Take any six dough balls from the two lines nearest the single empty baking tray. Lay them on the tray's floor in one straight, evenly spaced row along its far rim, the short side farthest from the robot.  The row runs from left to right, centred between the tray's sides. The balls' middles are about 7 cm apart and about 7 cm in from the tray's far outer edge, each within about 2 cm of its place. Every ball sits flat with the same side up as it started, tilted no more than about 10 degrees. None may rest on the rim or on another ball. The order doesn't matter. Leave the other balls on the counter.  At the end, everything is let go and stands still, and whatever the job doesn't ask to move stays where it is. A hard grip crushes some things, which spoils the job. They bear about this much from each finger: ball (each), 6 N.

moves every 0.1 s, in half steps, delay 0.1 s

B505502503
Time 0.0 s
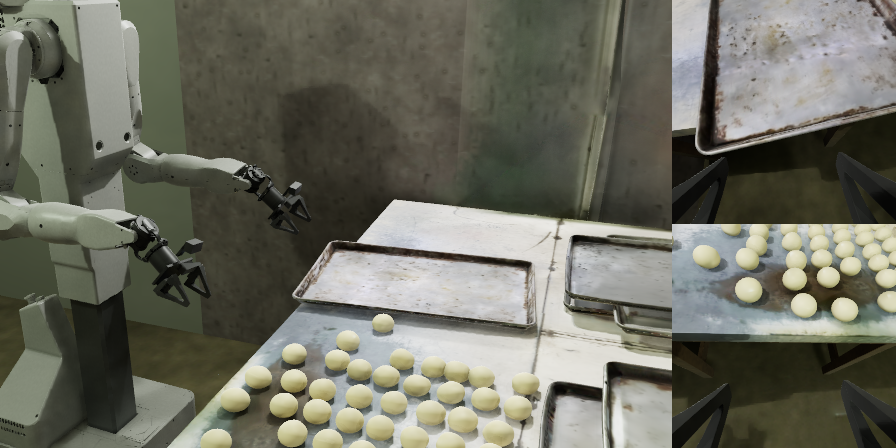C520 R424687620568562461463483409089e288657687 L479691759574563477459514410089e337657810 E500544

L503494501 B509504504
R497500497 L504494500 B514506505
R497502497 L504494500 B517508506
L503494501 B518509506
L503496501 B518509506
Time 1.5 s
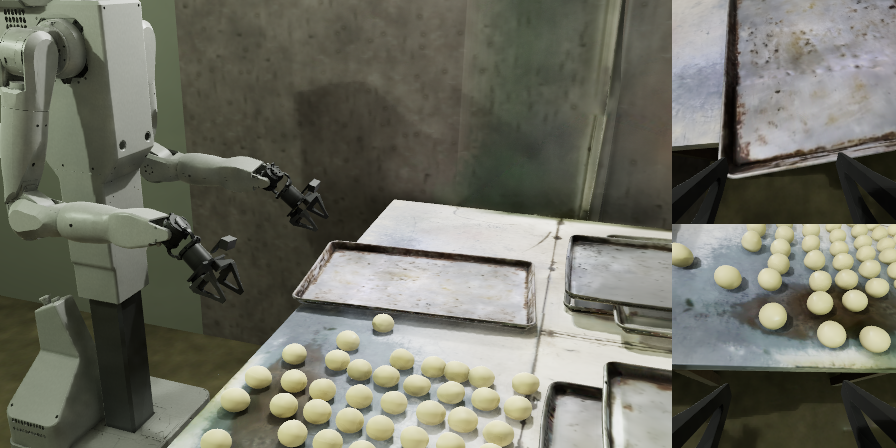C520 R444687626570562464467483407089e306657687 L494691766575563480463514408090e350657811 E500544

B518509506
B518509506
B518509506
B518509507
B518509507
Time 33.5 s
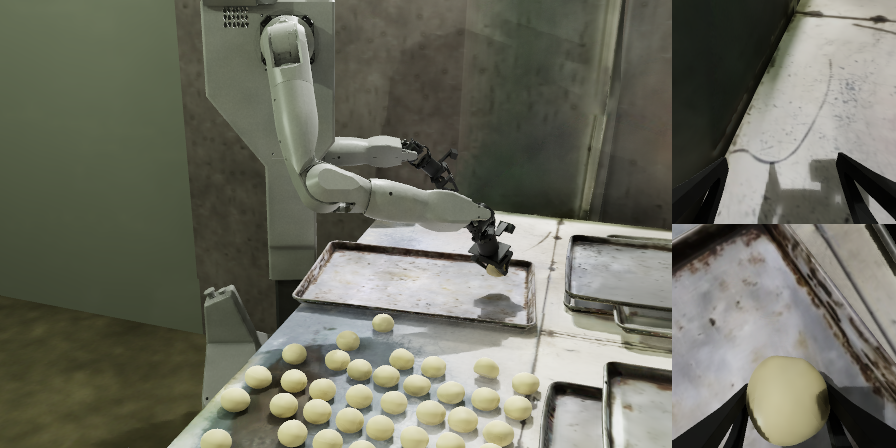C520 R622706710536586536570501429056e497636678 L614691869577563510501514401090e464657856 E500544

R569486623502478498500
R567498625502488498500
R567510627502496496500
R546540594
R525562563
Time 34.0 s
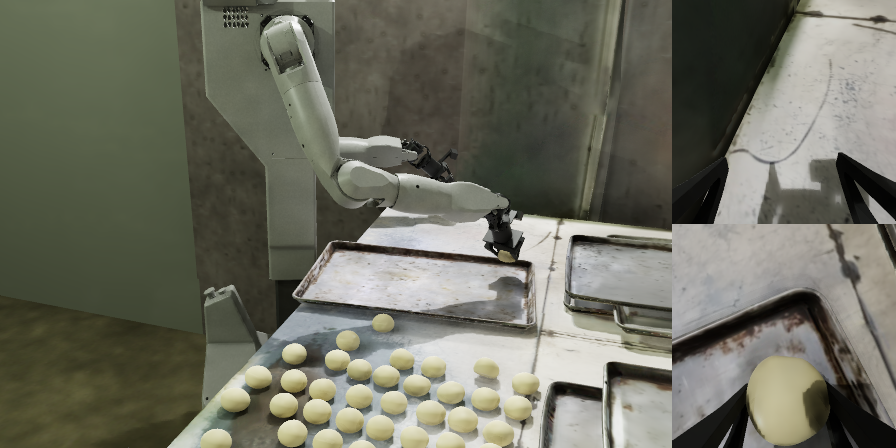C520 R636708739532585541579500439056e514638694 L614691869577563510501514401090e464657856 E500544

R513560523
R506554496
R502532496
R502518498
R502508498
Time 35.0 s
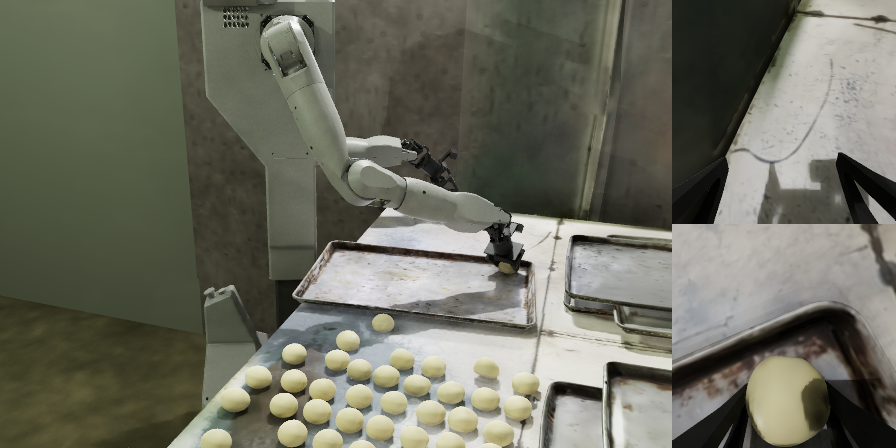C520 R639720745532585542579501439056e520640704 L614691869577563510501514401090e464657856 E500544

hold
hold
R500496498500500500532
R500492498500500500532
R498468504502500502521
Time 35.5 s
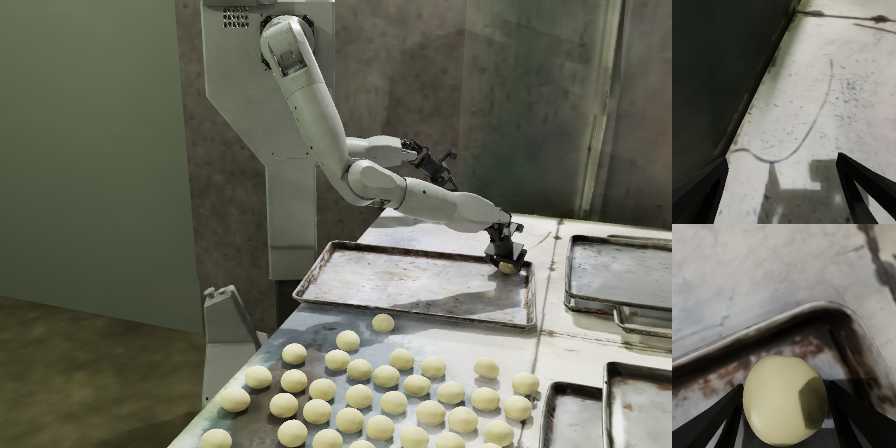C520 R639720745533585541579499439076e520640704 L614691869577563510501514401090e464657856 E500544

R500446504
R496416490
R493400474
R478416423502510500500
R465440384502520500500
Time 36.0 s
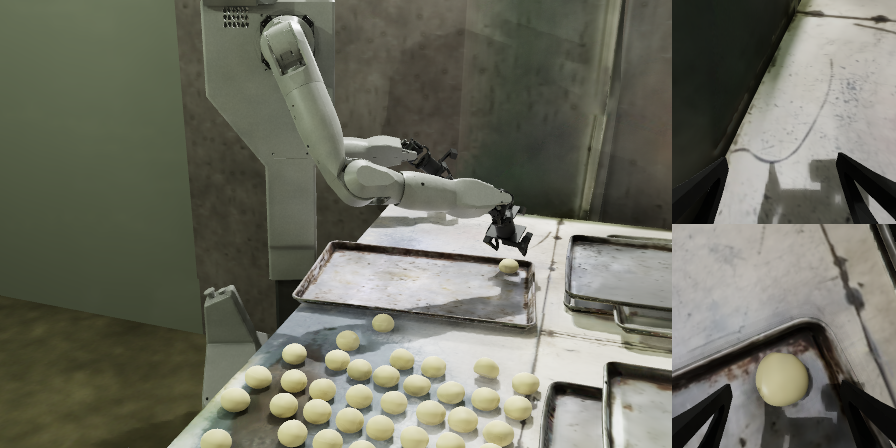C520 R639703742534585541578499438087e516638696 L614691869577563510501514401090e464657856 E500544

R448478363502526502500
R440504361500528504500
R442512369502530506500
R446508377504532504500
R450504378502534502500
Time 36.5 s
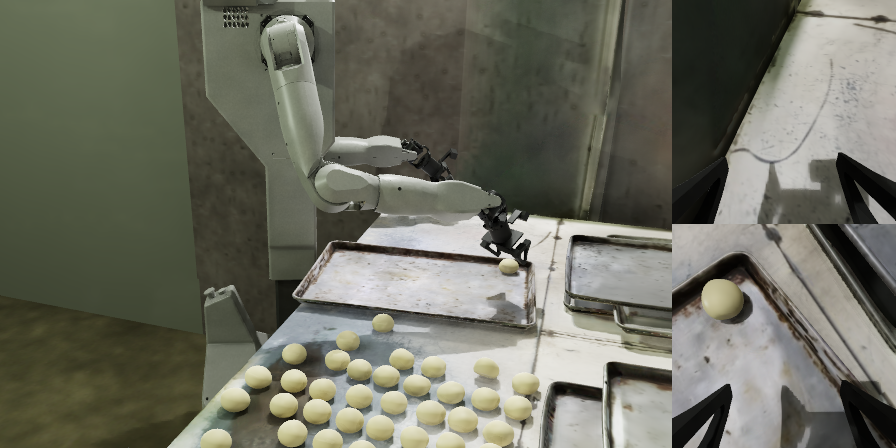C520 R630698707543585531560499420087e500637681 L614691869577563510501514401090e464657856 E500544

R450504378502534502500
R448506375504536502500
R450506378504538502500
R451506380504538502500
R453506384504536502500
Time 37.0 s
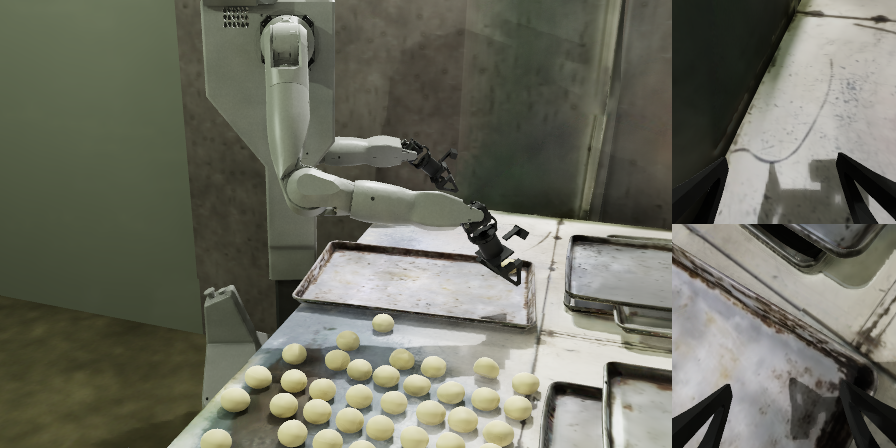C520 R621697672552584514529498404087e486639677 L614691869577563510501514401090e464657856 E500544

R453508386506536502500
R453508380504538502500
R454506378504536500500
R457506382506534500500e486494489
R457504380506532500500e495488482
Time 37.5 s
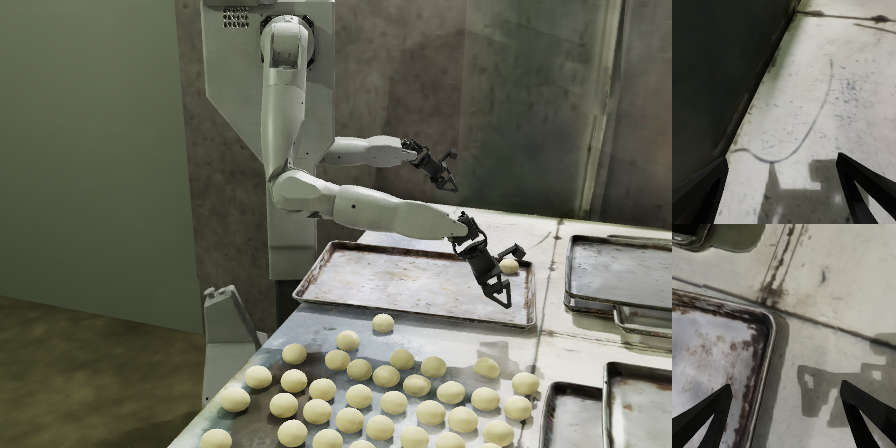C520 R610697640554584497496499400087e480640677 L614691869577563510501514401090e464657856 E500544

R458502374502530500500
R460496366502528500500
R464496372504524500500
R471498387502514498500
R481494399502504496500
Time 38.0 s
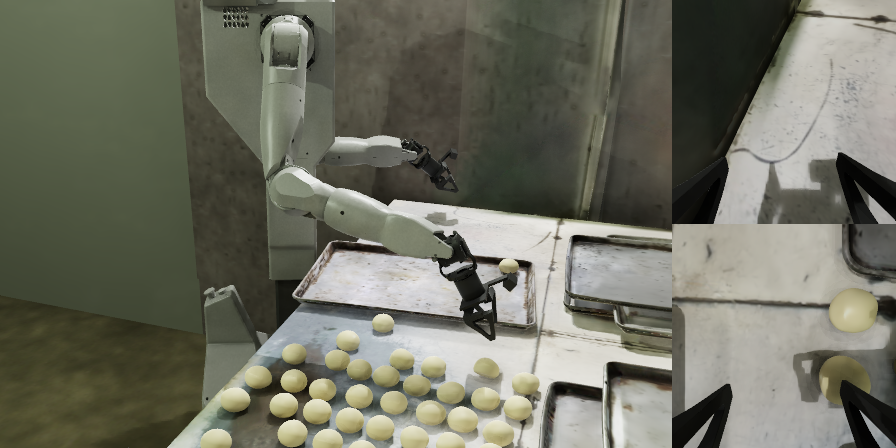C520 R597701607549586484472498404087e480636673 L614691869577563510501514401090e464657856 E500544

R487504425e518462457
R491514442
R499516474
R504516496
R508510508
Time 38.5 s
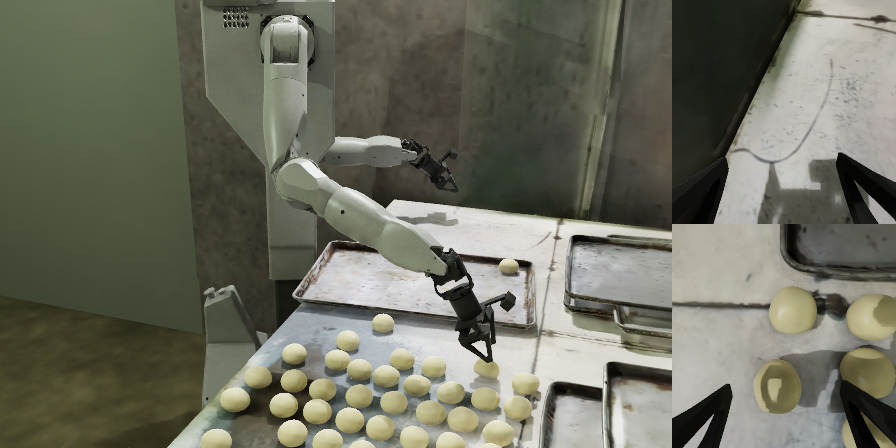C520 R593705591549586483470498405087e484630666 L614691869577563510501514401090e464657856 E500544

R512498509
R510494506
R508494506
R508494506
R508494506
R506494504
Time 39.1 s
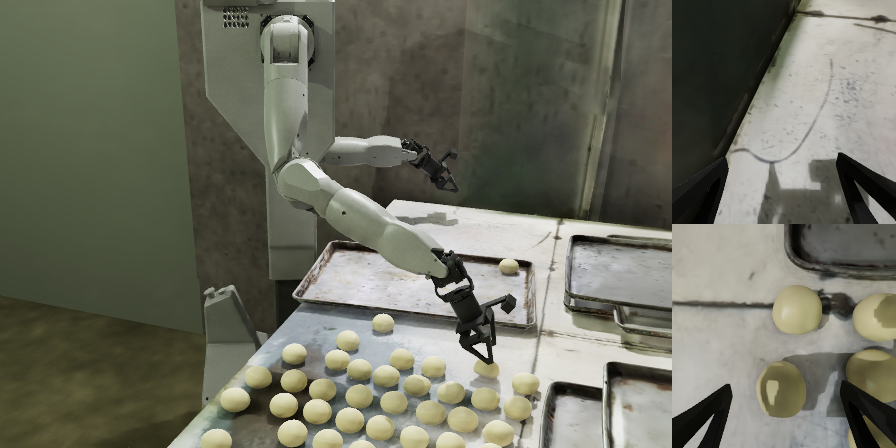C520 R594706592549586484471499404087e485630666 L614691869577563510501514401090e464657856 E500544

R504496502
hold
hold
R494514500
R488530499
R482548499
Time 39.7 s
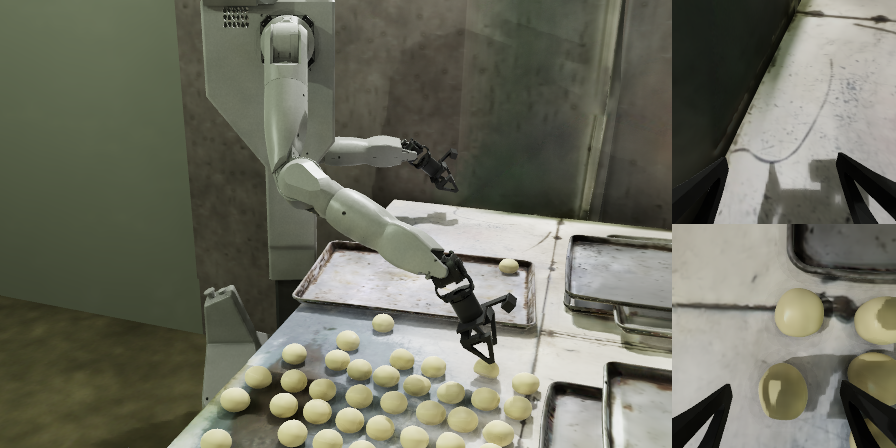C520 R594706592551585484471499404087e486630666 L614691869577563510501514401090e464657856 E500544

R480562501
R488558501
R494546498
R500528496
R502522494
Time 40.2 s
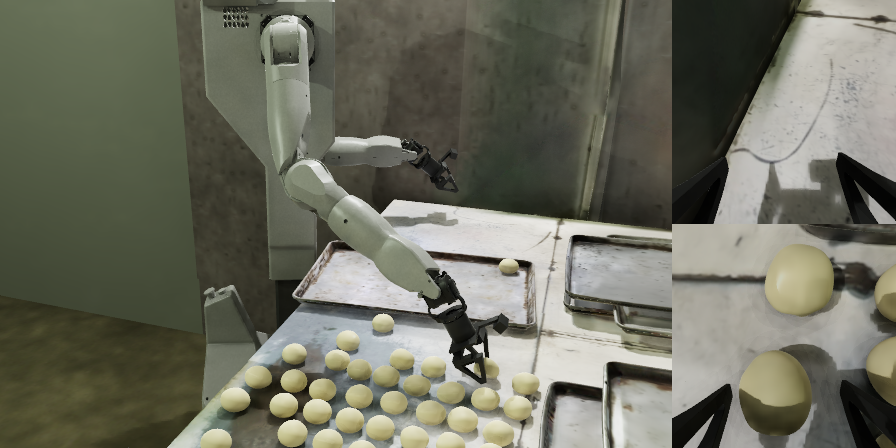C520 R591719592550585485471500404087e490631668 L614691869577563510501514401090e464657856 E500544

R498510490
R497498486
R495488482
R493484480
R493484482
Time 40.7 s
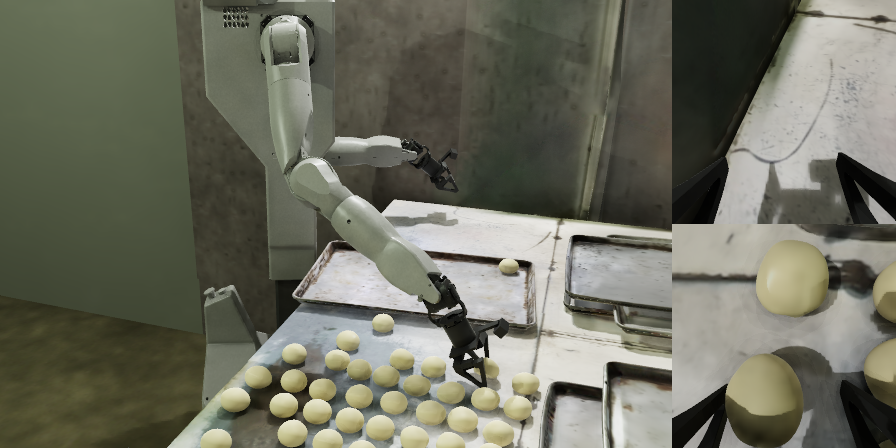C520 R591719590551585485471501404087e493630668 L614691869577563510501514401090e464657856 E500544

R491486484
R493482482
R493480480
R491482480
R489482481
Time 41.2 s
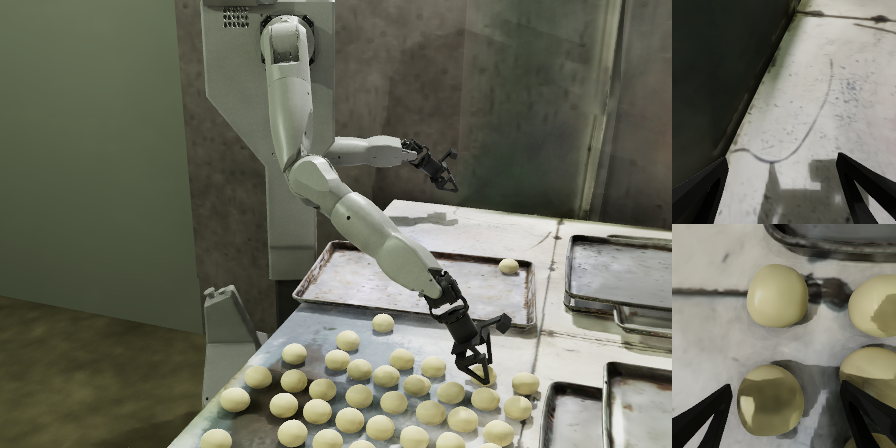C520 R591715586551585485472500404087e492628666 L614691869577563510501514401090e464657856 E500544

R490472490
R494462496
R500462506
R505466514
R505482512
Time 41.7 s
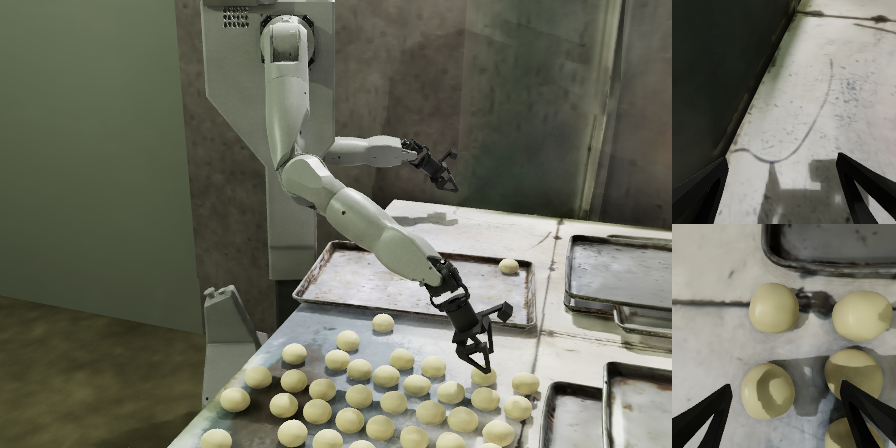C520 R591706585551585485472501404087e488627663 L614691869577563510501514401090e464657856 E500544

R500496504
R494506500
R492506500
R492506498
R494504500
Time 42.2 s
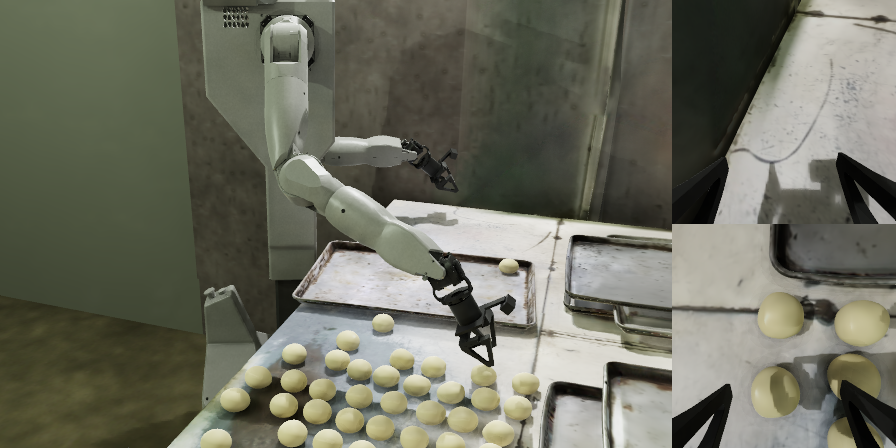C520 R592704586551585485472500404087e486627663 L614691869577563510501514401090e464657856 E500544

hold
hold
hold
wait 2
R498514508500500498495
R495530516500500498495
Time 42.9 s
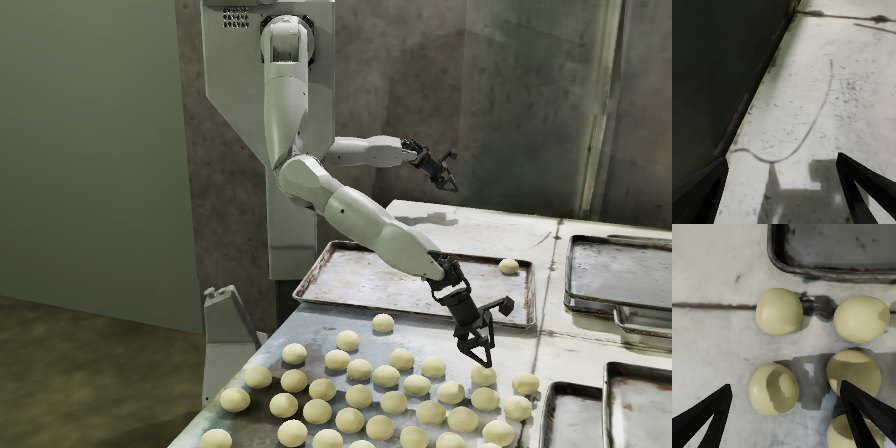C520 R592704586551585485471500404087e486628664 L614691869577563510501514401090e464657856 E500544

R495554522500500500495
R495570522500500500495
R495564514500500502495
R506544506500498500495
R512520499500498498495
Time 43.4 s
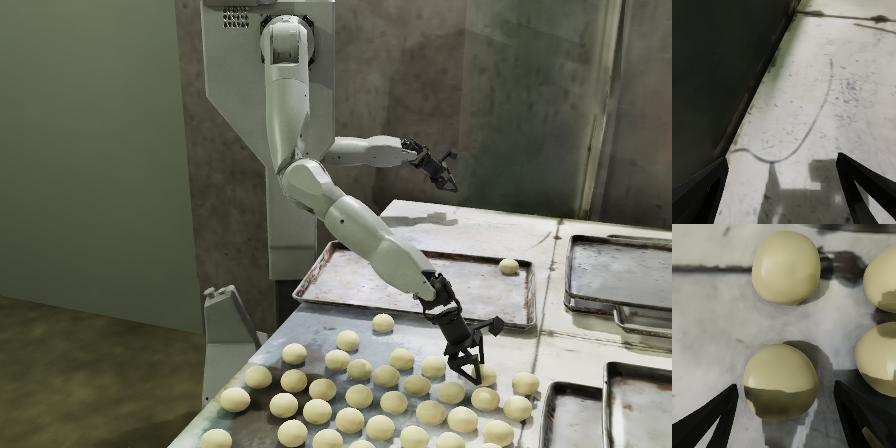C520 R588720590549586485471500404077e488631668 L614691869577563510501514401090e464657856 E500544

R514504495500500496495
R508498498498498498495
R504498500498498500495
R504498500500498500495
R504498500500498500495
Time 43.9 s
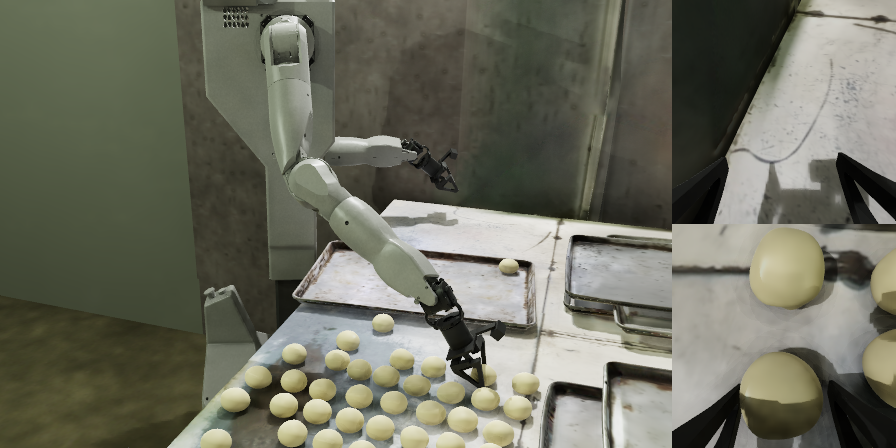C520 R589721590551585485470501405067e492630668 L614691869577563510501514401090e464657856 E500544

R504498500498498500495
R504498500498498500495
hold
hold
hold
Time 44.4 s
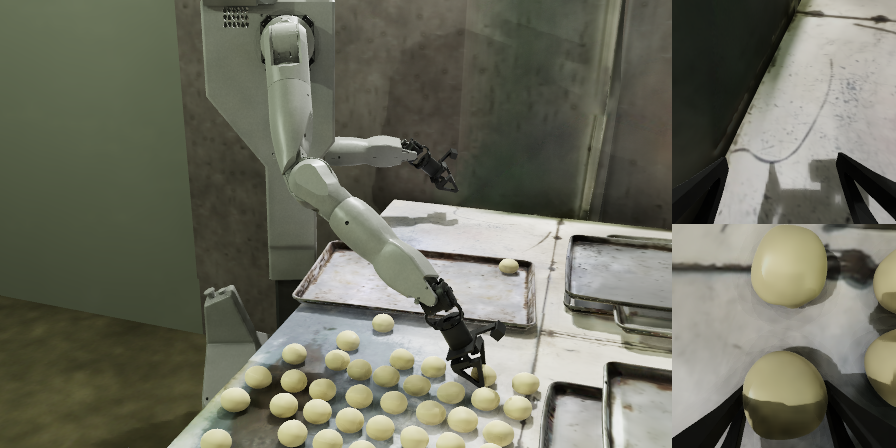C520 R589721590550585485471500404059e492630668 L614691869577563510501514401090e464657856 E500544

hold
R500500500500500500493
R500500500500500500493
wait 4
R500490500
R500480500
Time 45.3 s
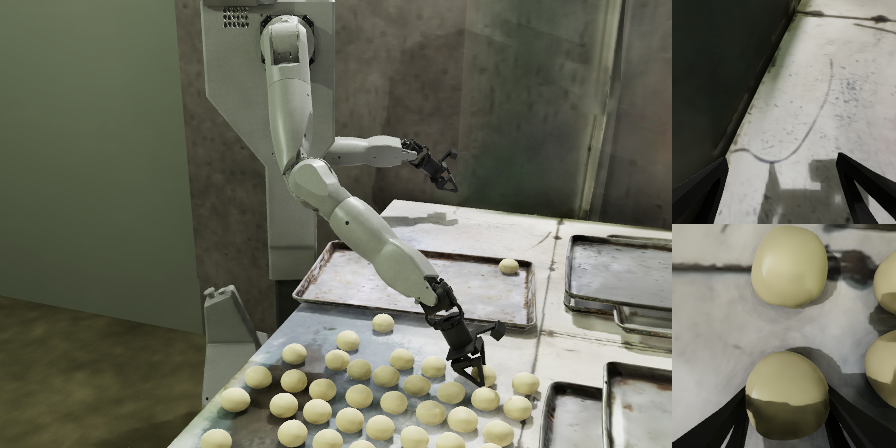C520 R590721590551585485471500404054e491630668 L614691869577563510501514401090e464657856 E500544

R502452502
R498432500
R506432538500496500500
R520438579500492500500
R536464624502480500500
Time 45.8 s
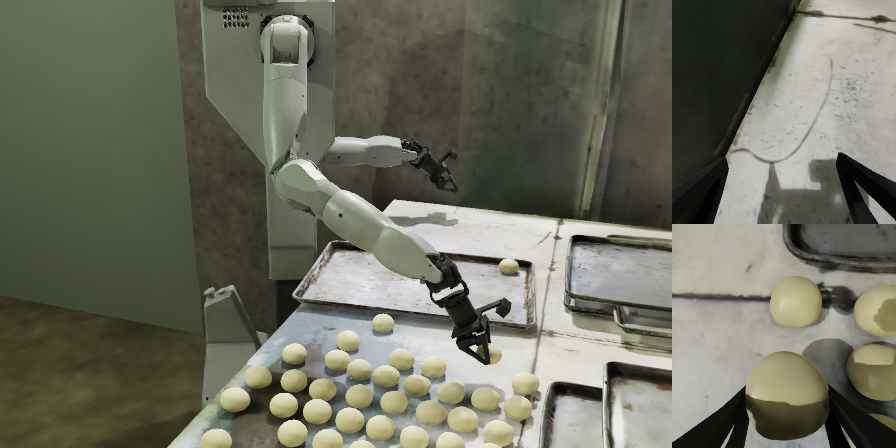C520 R593706593551585484472499404054e483631667 L614691869577563510501514401090e464657856 E500544

R538494646502470500500
R538506646502464502500
R536506638502462502500
R540500634500460500500
R545492628500458498500
